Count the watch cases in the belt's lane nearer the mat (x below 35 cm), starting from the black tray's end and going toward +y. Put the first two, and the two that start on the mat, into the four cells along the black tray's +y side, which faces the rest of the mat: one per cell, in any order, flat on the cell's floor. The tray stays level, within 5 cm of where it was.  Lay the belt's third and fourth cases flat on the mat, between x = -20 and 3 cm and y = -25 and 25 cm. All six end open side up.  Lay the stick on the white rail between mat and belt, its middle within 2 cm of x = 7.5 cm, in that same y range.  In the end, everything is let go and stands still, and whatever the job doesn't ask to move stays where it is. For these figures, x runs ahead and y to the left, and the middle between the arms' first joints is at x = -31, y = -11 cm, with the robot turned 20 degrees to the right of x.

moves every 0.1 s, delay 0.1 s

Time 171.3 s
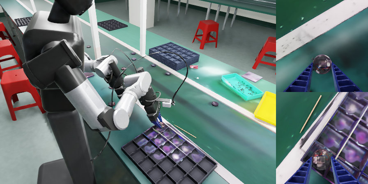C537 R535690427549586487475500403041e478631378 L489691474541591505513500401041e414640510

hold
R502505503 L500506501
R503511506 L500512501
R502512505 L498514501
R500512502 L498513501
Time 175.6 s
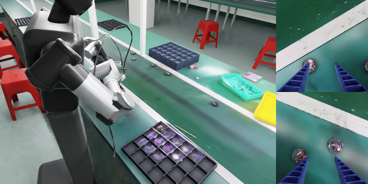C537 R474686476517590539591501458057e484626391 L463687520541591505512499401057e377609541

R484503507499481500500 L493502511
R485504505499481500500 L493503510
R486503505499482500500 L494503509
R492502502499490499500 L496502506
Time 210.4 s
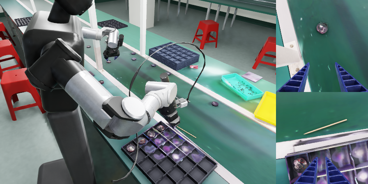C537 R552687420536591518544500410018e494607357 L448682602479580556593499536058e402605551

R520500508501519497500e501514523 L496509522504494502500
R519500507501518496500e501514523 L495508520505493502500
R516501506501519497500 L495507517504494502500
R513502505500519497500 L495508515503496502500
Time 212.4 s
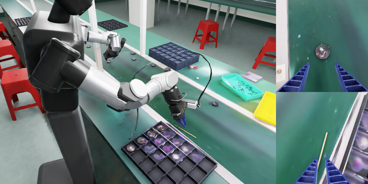C537 R568691426549584476457499410018e496613394 L442690620470575559589500546058e412609549

hold
hold
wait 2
R500507501 L497507506
R500514501 L495513512
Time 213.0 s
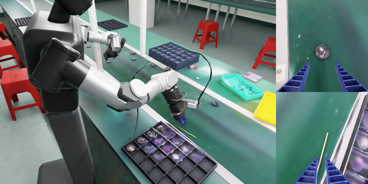C537 R568691426549584476457500410018e496613394 L443691621470575560589499545058e413610548

R499511501 L494509508
R500509499 L495507507
R500510500 L496509508
R500510500 L495509507
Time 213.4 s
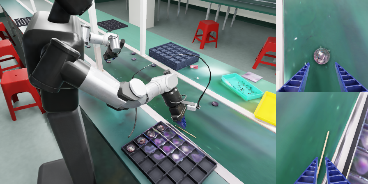C537 R568696426549584477456500410018e495614396 L441695624470575560589499545058e416611547

R500507500 L496505504
R500505500 L497504504
R500505501 L498505504
R500505501 L498505504
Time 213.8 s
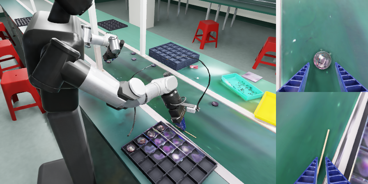C537 R568698426549584476456500410018e494614398 L440697626470574560589500546058e418612546

R500505500 L497504504
R500503500 L498502502
R500502500500499500494 L498502502
R500503501500499500494 L499503502
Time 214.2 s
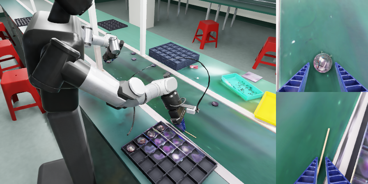C537 R568700426549584477456500410016e494614399 L439699627470575560589499546058e421612546

R500503500500499500485 L498502502500499500471
R499502499499500500487 L500501501500499500471
L500500500500500500482
L500500500500500500489
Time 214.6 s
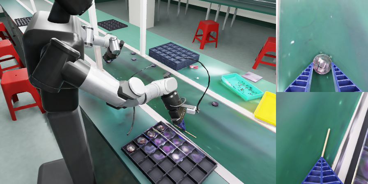C537 R568700426549584476457500410000e494614399 L439700628470575559589499546041e422612545

L499500500500500500489
L498500501500500500489
L499500500
hold
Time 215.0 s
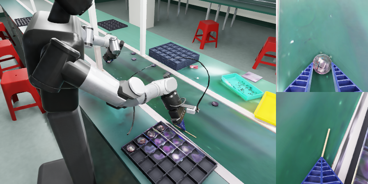C537 R568700426549584476457500410000e494614399 L439700628470575559589500546041e422612545

hold
hold
hold
R500494500 L501495496
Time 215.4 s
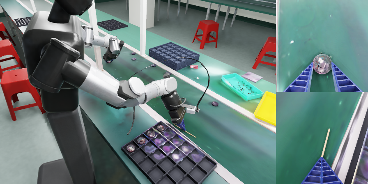C537 R568700426549584476457500410000e494614399 L439700628470575560589500546041e421612545

R500487500 L504490492
R498476504501498499500 L510483487
R495470508 L512478483
R488477517501492500500 L513475481
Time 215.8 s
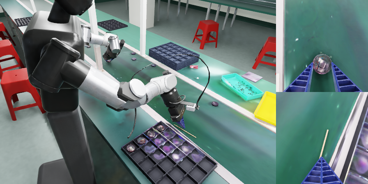C537 R566693427549584477458500409000e495614394 L440693623469574559588500547041e415610548

R482484524500486500500 L513476479
R480491522499483500500 L512478477
R481493522499482500500 L510479476
R482494520499482500500 L507481474
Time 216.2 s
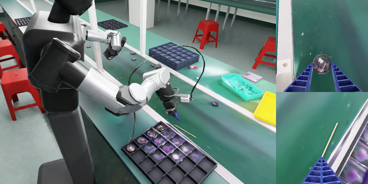C537 R558688436553584487479499402000e494616389 L444684613469574559589500547041e409607550

R481495521499482500500 L505483472
R481496520499482500500 L502486470
R481496521499482500500 L501487469
R482496520499482500500 L499490468500505500490
